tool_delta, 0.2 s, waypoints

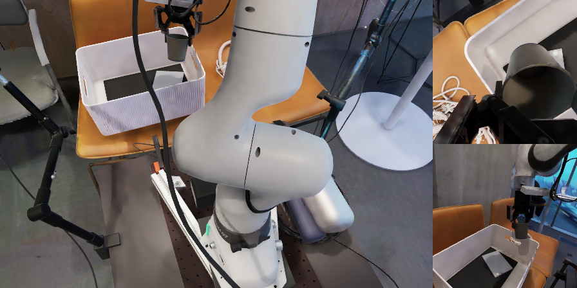R -117 701 883, -5 97 -24, -97 1 25, 71. Camera 940, 0 81 58, 100 0 0

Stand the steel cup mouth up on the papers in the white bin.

R478532513501485498459
